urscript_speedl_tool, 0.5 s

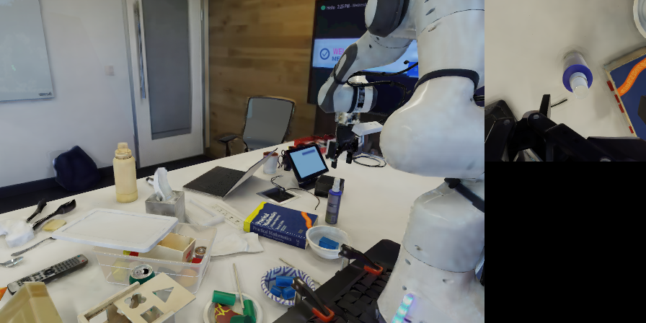R 392 399 1112, 3 100 -1, -81 1 -59, 88. Camera 652, 1 33 94, 100 -3 0

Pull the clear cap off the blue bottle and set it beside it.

speedl(in_tool([0.002, -0.002, 0.007, -0.01, 0.00, 0.00]), a=5)
rq_move(0)
